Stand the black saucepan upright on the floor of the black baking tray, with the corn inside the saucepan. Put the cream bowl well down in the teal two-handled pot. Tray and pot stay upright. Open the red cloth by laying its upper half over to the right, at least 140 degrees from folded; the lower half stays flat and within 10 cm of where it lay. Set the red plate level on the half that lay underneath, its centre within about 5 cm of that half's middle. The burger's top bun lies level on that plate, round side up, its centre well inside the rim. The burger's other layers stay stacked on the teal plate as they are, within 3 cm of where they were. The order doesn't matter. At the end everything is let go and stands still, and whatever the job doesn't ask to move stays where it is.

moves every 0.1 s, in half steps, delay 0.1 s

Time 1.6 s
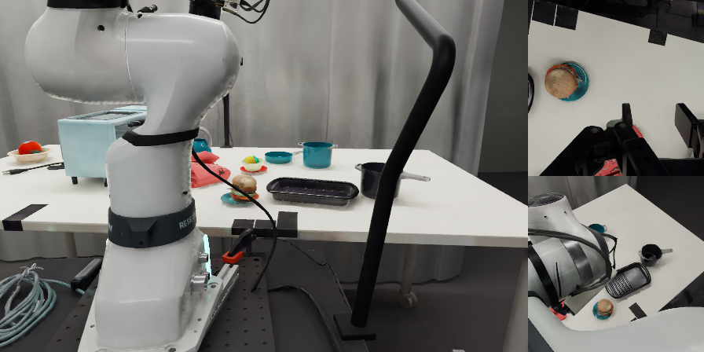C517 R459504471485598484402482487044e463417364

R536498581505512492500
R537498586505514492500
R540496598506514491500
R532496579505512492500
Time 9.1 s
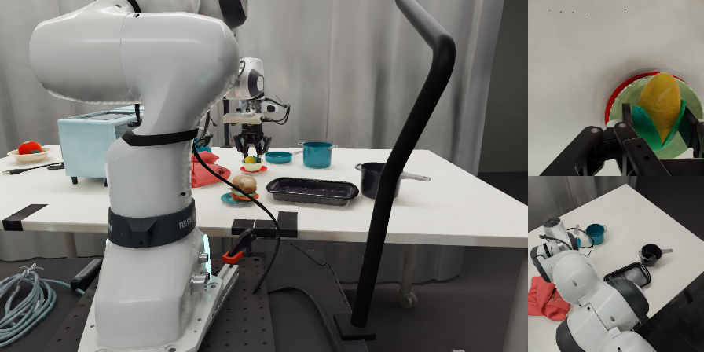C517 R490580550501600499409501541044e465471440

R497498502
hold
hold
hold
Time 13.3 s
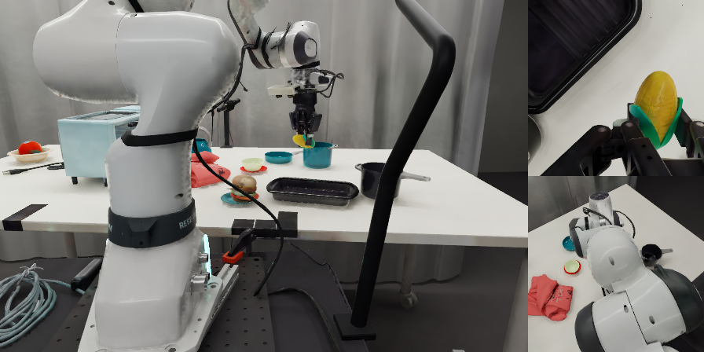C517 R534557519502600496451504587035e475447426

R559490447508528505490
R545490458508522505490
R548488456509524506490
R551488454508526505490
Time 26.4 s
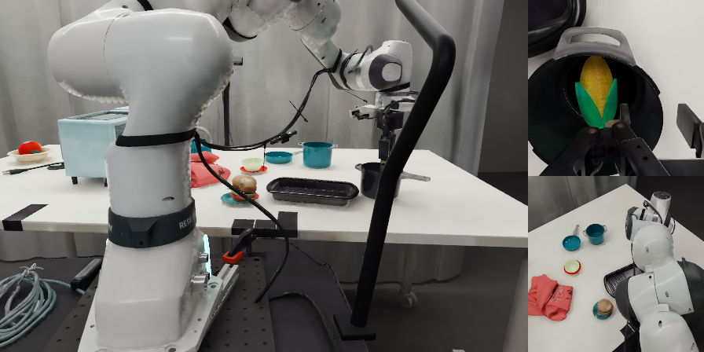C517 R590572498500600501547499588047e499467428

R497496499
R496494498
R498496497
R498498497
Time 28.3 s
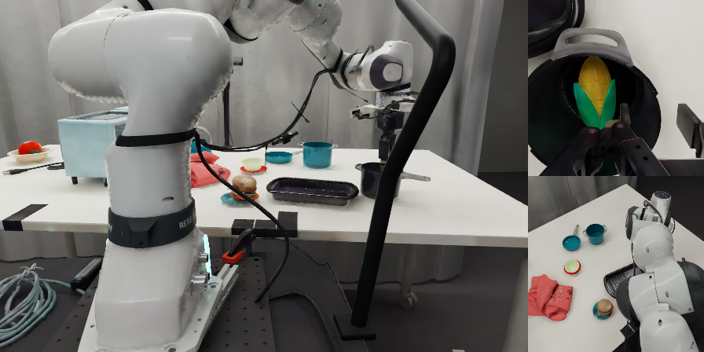C517 R590572498499600501547500588047e499468428

hold
hold
hold
hold
hold
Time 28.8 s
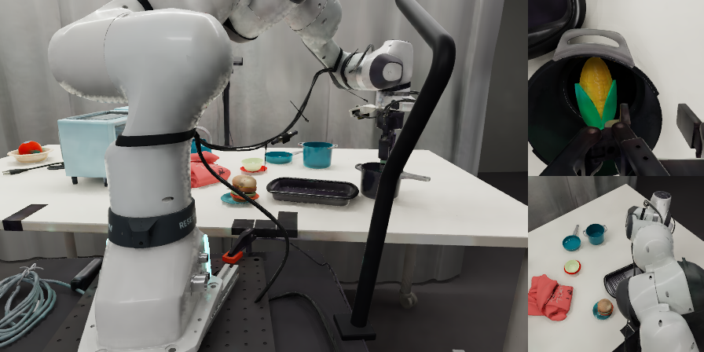C517 R589572498499600501547500588047e499467428

R503500501500500500460
R504500500500500500460
R504500500500500500460
R504500500500500500466
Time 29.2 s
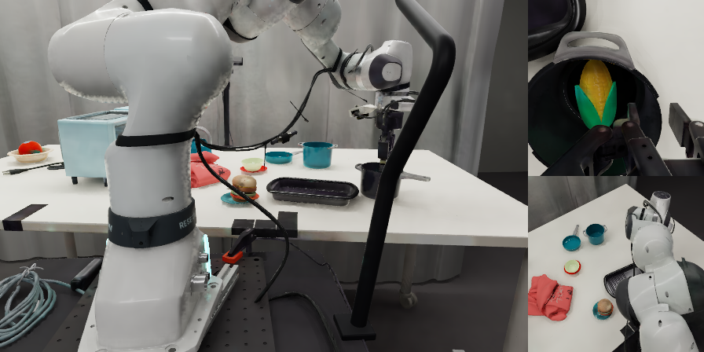C517 R589572498499600501547500588024e499467428

R504500500500500500476
R504500500500500500486
R503500501500500500495
R500502500500500500495
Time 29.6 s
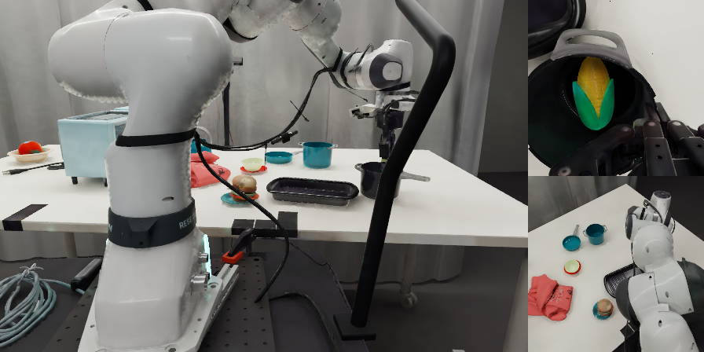C517 R589571498499600501547500588004e499467428

R500504500500500500495
hold
hold
hold
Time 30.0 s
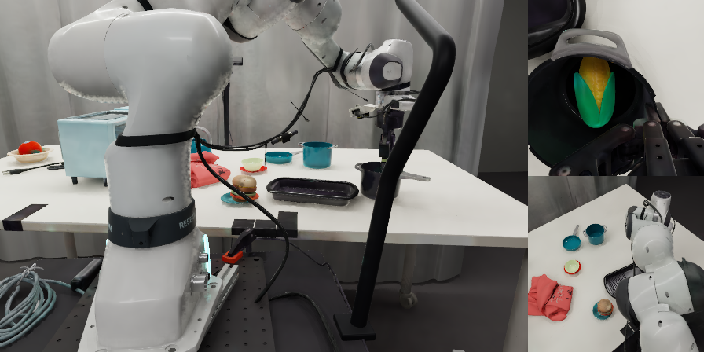C517 R589571498499600501547500588004e499467428

hold
R500486500
R500468500
R496436500498496501495
R491406501498494501496
R489412497498492501496
R488428496497492499496
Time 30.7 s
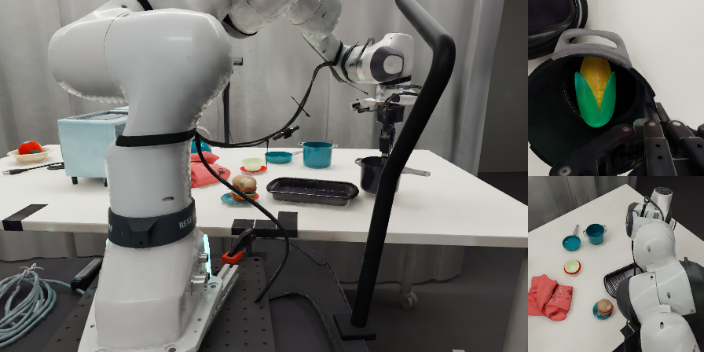C517 R589564499498600501547499589004e498464427

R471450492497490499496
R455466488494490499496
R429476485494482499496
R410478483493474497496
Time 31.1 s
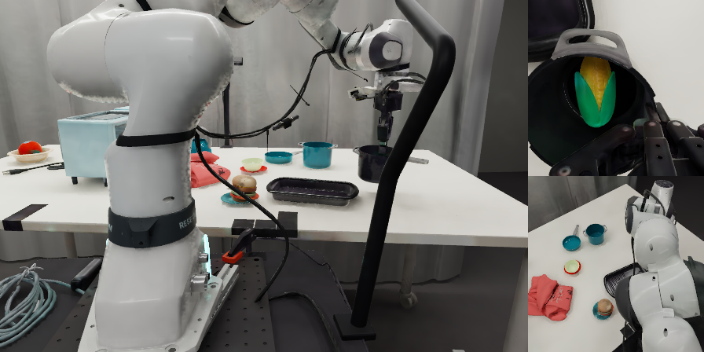C517 R584559499497600501543500590004e495459426

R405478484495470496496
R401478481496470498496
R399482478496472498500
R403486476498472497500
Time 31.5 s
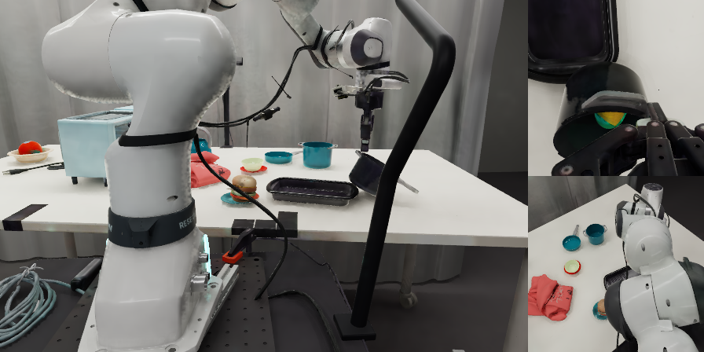C517 R570558499497600498530503595000e487452425

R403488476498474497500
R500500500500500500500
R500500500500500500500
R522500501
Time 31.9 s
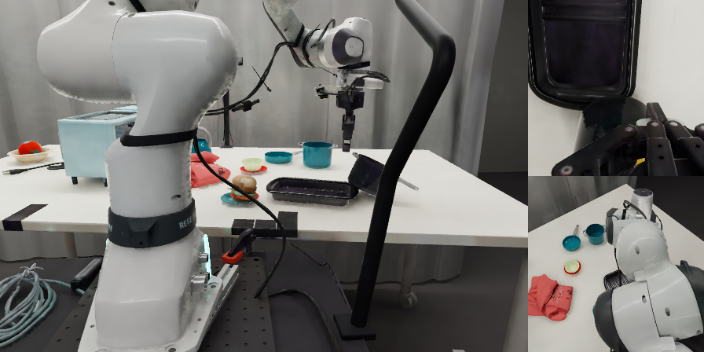C517 R561557498497600497524504597000e482447423

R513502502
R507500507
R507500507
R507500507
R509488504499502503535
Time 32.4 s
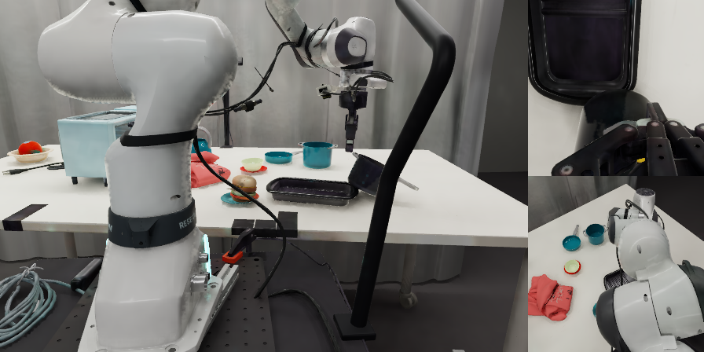C517 R562558498497600497525504597000e483447423

R512476497499504506535
R519464488499506510532
R523456481498510513522
R532458468499512517512
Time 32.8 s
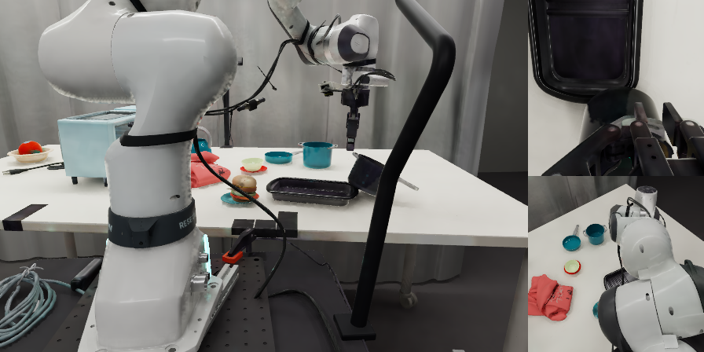C517 R563555496493600496526506596032e485447422

R539460457498514520500
R548472444499514522500
R555482437499514522500
R555492440498512520500
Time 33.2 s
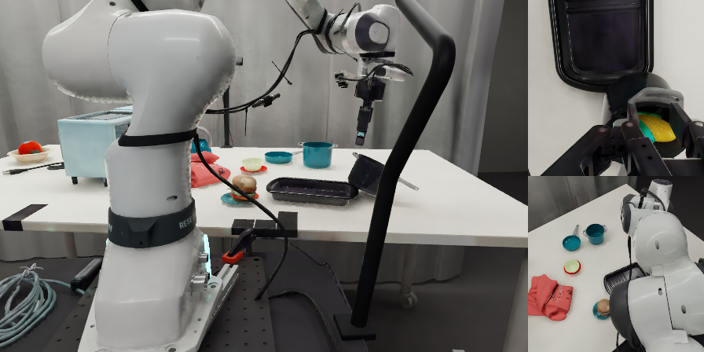C517 R569550487483598496533510594034e490447420

R541498460500508514500
R534502472498506513500
R528504480497506511500
R524504482497504511500
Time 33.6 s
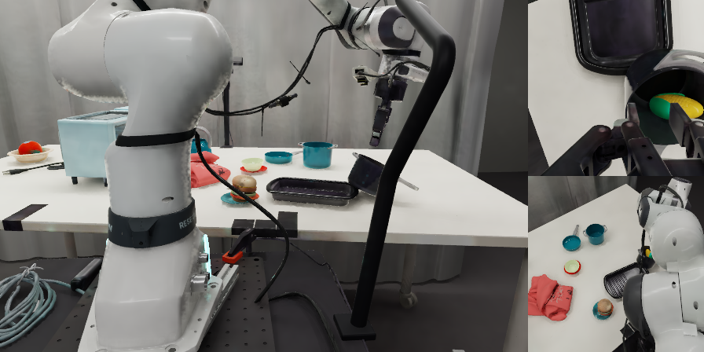C517 R575550479476597496537513592034e496449418

R525502484499504510500
R525502487501504509500
R521500489500504507500
R518500491501502506500
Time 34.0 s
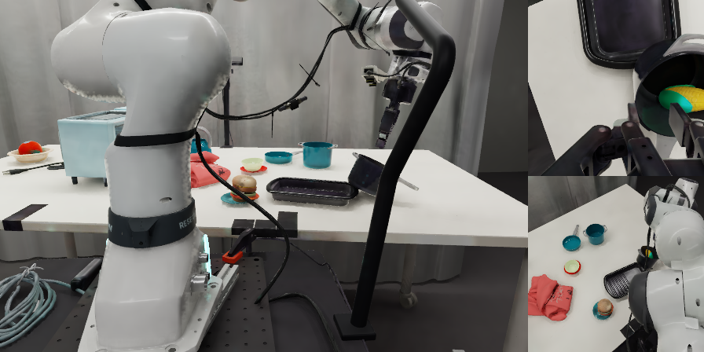C517 R578550476472596496539515591034e499451417

R517500494501502506500
R517500494501502506500
R516500495499502506500
R513500499
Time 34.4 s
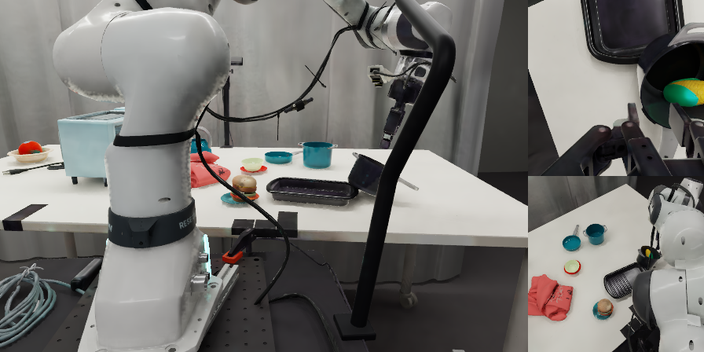C517 R579550473470595496540517590034e501452417

R509500504
R506500506
R504500507
R504498507
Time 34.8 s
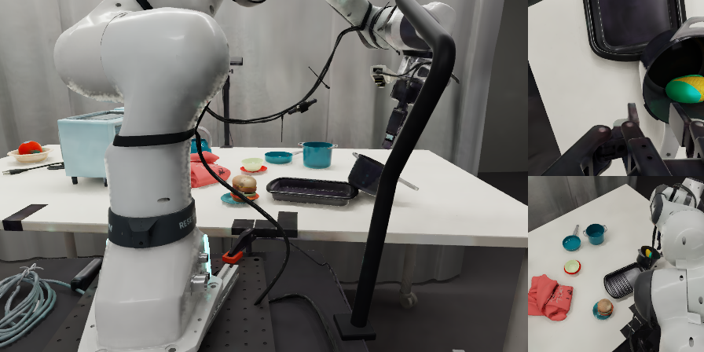C517 R580550473469595495540517590034e502453417

R505498504
R504500502
hold
hold
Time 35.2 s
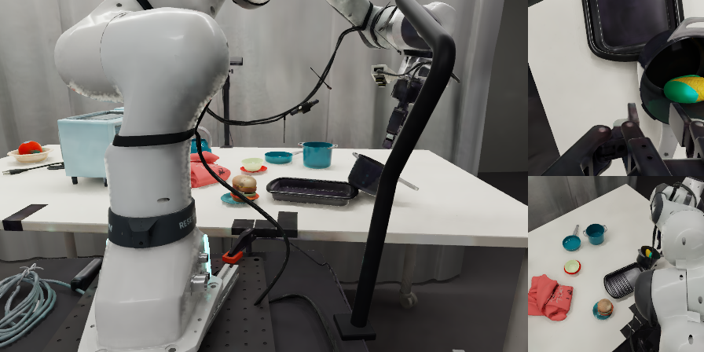C517 R580550474469595496540517590034e503454417

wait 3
R490510499
R483522499501502497500
R470544497500502496500
R465558496500504493500
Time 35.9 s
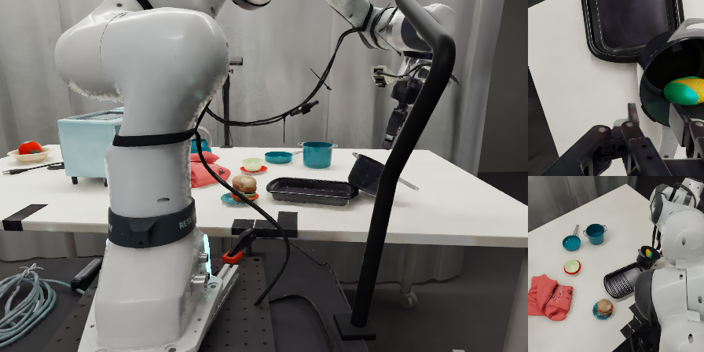C517 R579552474468595496540518590034e502454418

R464554494499504491500
R464546494500504493500
R468536494501504494500
R474526493501504494500
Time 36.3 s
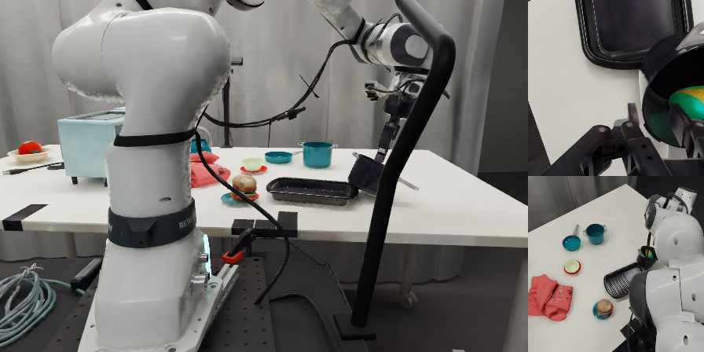C517 R575561474470595495540518590034e500454419

R479520492
R481516493
R481514496
R481512496
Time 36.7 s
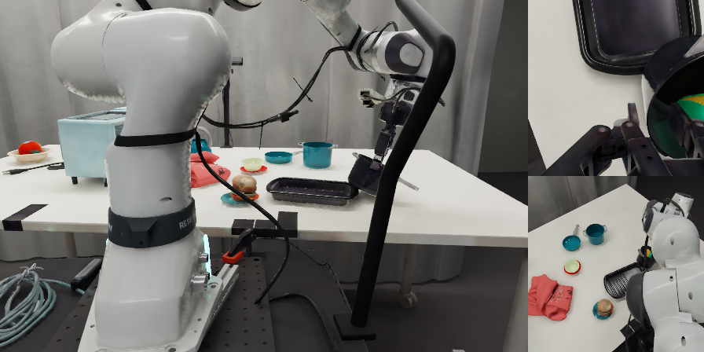C517 R574565474470595494541518590034e499454420

R482512497
R483512496
R485508495
R488504496
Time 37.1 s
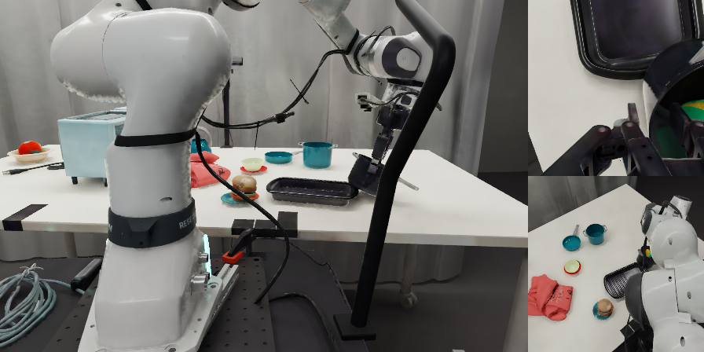C517 R572567474470595495541518590034e499454420

R491500496
R492496495
R492496495
R492496495
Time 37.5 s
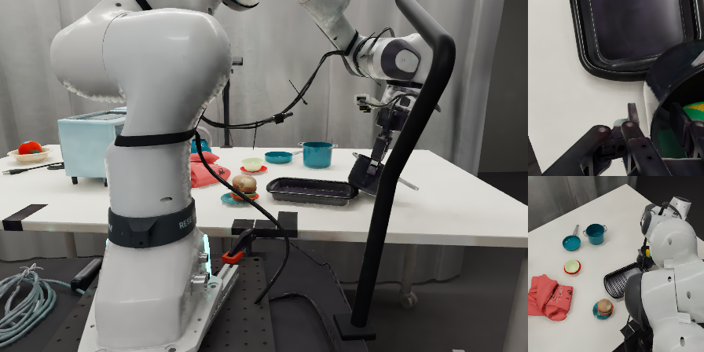C517 R572568474470595495541518589034e498454420

R491496494
R491496494
R493496493
R497498492
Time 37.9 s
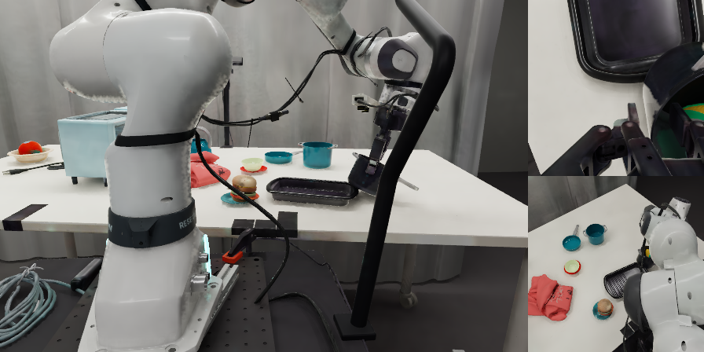C517 R571567474472596496542516590034e497452420

R501498494
R503500498
R504502500
R503502501
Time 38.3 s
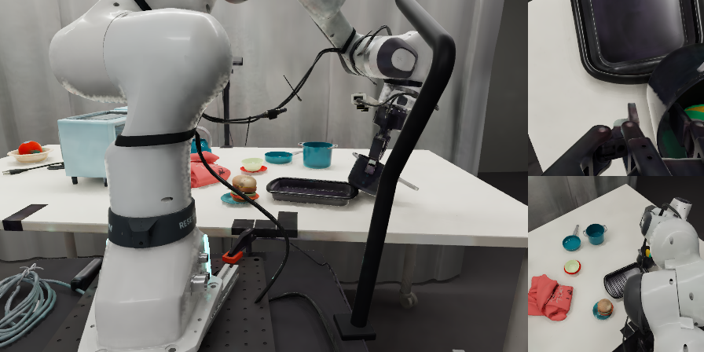C517 R571567473472596496542516589034e497451419

R503502501
R503502501
R503502501
R504502500
R504502500
R504502500
R503502501
R503504501
R503504501
R503502501
R503502501
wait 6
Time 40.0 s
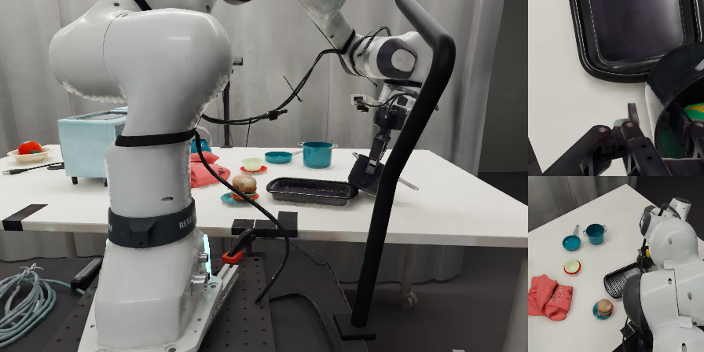C517 R571567474472596496542516589034e497452420

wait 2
R499500498498500501465
R499500498498500501465
R497500499499500503468
R497500499501500502479
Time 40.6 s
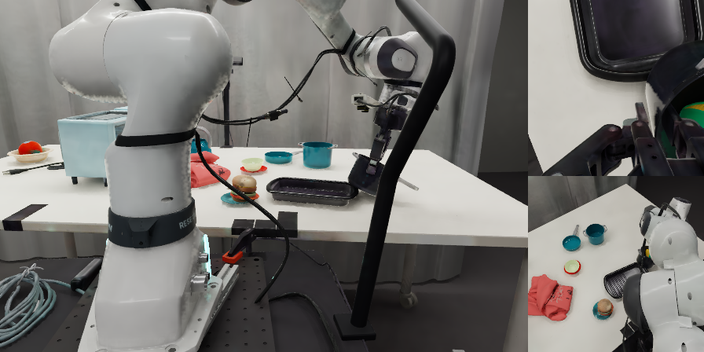C517 R571567473472596495542516589011e497452420

R500500500501500502489
R500498500501500502495
R500498500501500502495
R500498500500500500495
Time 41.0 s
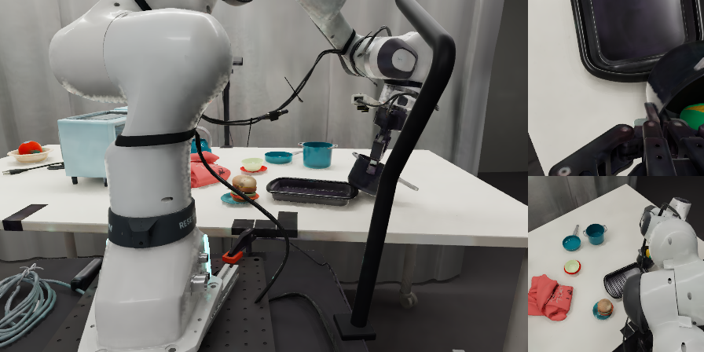C517 R571567473471596495542517589005e497452420

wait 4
R499482503
R498466501
R496436500501500497495
R491410496501502494495
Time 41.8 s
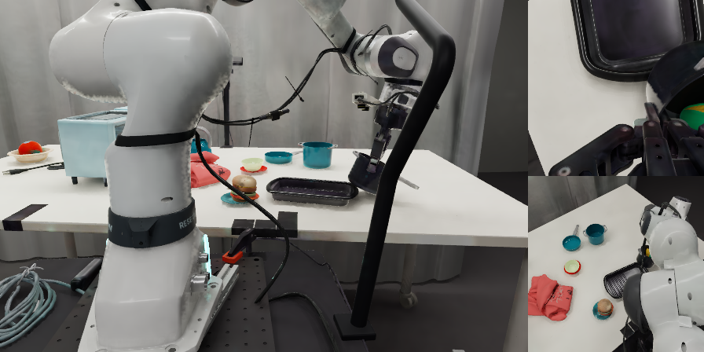C517 R572565474472596495541517589005e496451419

R483414496500504493495
R475428494500504493495
R459452490500504493495
R447470486500502493495
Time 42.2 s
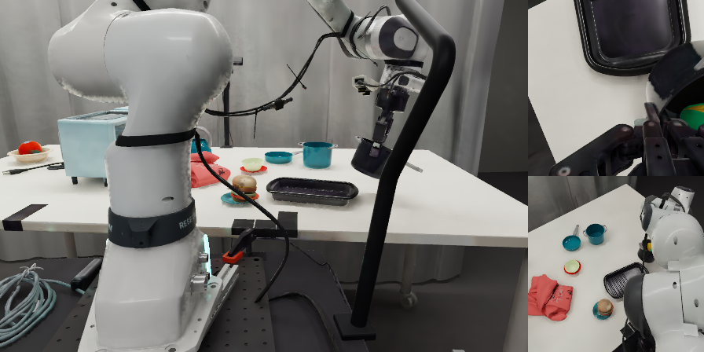C517 R572554475475597496543515589005e493446417

R424480484500504486495
R407482483501508476495
R402484483502508473495
R389486480505508474495
